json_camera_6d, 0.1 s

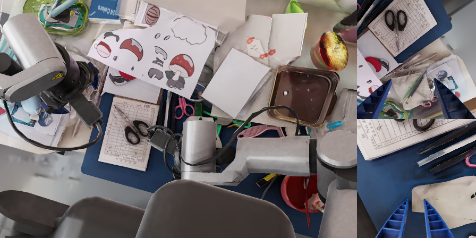R 25 107 1137, -8 12 99, 50 -85 14, 28. L -231 -50 1029, 5 24 97, -74 66 -12, 78. Camera 1152, 0 -18 -98
{"right": {"position": [0.025, 0.107, 1.137], "rotation": [-0.861, -0.509, -0.007, 0.503, -0.852, 0.143], "gripper": 0.028}, "left": {"position": [-0.231, -0.050, 1.029], "rotation": [0.671, 0.711, -0.211, -0.740, 0.661, -0.123], "gripper": 0.078}}

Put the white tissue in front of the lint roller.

{"right": {"position": [0.025, 0.106, 1.135], "rotation": [-0.861, -0.508, -0.008, 0.502, -0.853, 0.143], "gripper": 0.028}, "left": {"position": [-0.231, -0.050, 1.029], "rotation": [0.669, 0.712, -0.211, -0.741, 0.660, -0.124], "gripper": 0.077}}
